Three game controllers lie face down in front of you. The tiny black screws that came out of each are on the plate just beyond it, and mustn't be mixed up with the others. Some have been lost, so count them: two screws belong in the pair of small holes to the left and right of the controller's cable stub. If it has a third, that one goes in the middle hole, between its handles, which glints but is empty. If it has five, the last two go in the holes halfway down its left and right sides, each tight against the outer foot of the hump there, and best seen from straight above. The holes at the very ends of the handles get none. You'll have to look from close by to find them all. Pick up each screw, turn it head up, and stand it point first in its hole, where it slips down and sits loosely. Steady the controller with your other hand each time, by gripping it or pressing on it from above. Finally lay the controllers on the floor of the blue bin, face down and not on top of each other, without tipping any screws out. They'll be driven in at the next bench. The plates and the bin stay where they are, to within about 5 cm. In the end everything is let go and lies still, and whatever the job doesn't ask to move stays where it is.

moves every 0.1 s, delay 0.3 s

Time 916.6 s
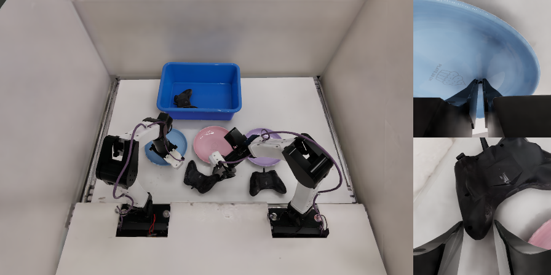C561 R508733333426549455449502586038 L447738365502600497437499423008

L503501500499500499495
L503501500499500499508
L503501500
L503501500
L503501500
L503501500
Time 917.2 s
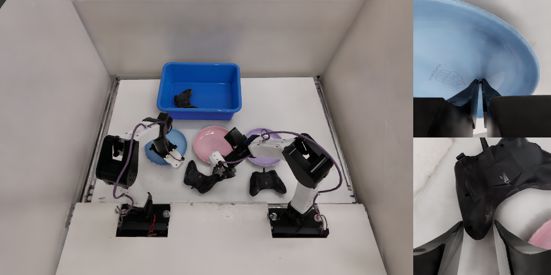C561 R508733333426549455449502586038 L446739365502600496437499423007

L503501500
L503501500
L503501500
L503501500
L503501500
L503501500
L503501500
L503501500
L503493500
L503485500
L503482501500487499500
L502479501500474499500
L502480502501465499500
L502484500500461499500
L502488499500456499500
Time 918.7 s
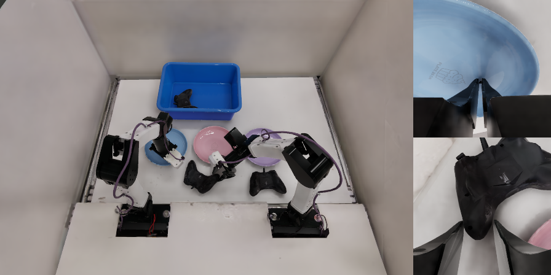C561 R508733333426549455449502586038 L446737365502600496439498420007

L503489499500453498500
L504489500501446498500
L504489502502442498500
L504490503502440498500
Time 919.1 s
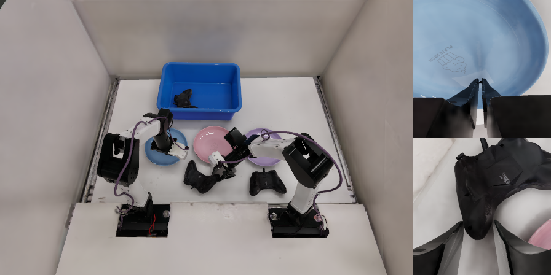C561 R508733333426549455449502586038 L446736366502600497469498405007

L504490505502439499500
L504490507503443499500
L505490509504447499500
L504490509505452499500
